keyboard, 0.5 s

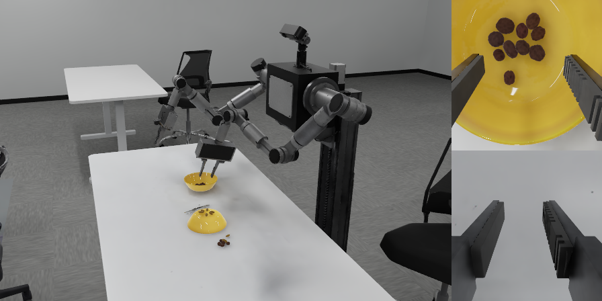R -332 716 2078, -40 91 -14, -33 0 94, 24. L -86 798 1874, -32 93 19, 91 24 33, 49. Camera 869, 0 34 94, 100 0 0

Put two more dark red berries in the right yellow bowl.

L> a41 r7 s84 i2 q20 l2
